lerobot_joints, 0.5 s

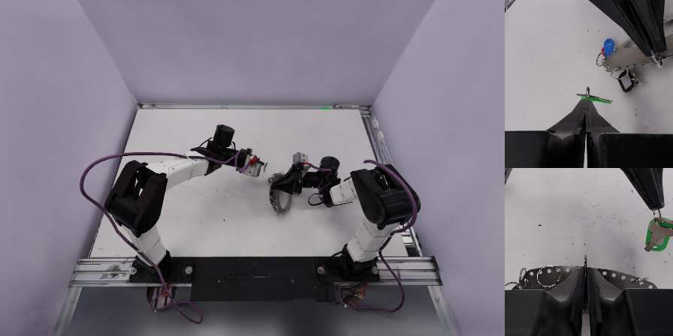R joints 12 104 29 62 -72 -5, 276 -78 96, 8 99 -7, 99 -9 -14, 2. L joints -30 104 65 0 52 70, 342 -27 135, 1 -92 -40, -79 24 -56, 2. Camera -110 11 854, 52 -1 -86, -1 -100 0
{"right_j1.pos": 12.4, "right_j2.pos": 103.9, "right_j3.pos": 28.6, "right_j4.pos": 62.2, "right_j5.pos": -72.3, "right_j6.pos": -4.5, "right_grip.pos": 2, "left_j1.pos": -30.4, "left_j2.pos": 104.2, "left_j3.pos": 65.3, "left_j4.pos": 0.1, "left_j5.pos": 52.2, "left_j6.pos": 70.4, "left_grip.pos": 2}

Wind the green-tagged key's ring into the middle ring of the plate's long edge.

{"right_j1.pos": 12.0, "right_j2.pos": 103.8, "right_j3.pos": 28.8, "right_j4.pos": 65.4, "right_j5.pos": -67.5, "right_j6.pos": -5.5, "right_grip.pos": 0, "left_j1.pos": -31.8, "left_j2.pos": 106.1, "left_j3.pos": 64.6, "left_j4.pos": -4.3, "left_j5.pos": 54.0, "left_j6.pos": 69.0, "left_grip.pos": 0}
